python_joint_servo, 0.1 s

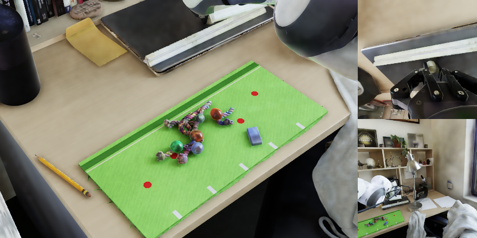R joints 3 74 29 -54 -37 144 -1, 826 288 35, 36 17 -92, -53 85 -6, 23. Camera -151 173 701, 69 13 -71, 18 -98 -1
arm.servo_j([0.048, 1.286, 0.508, -0.938, -0.643, 2.514, -0.025])
arm.gripper.move(0.023)

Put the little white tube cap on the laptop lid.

arm.servo_j([0.049, 1.282, 0.508, -0.940, -0.643, 2.511, -0.023])
arm.gripper.move(0.000)
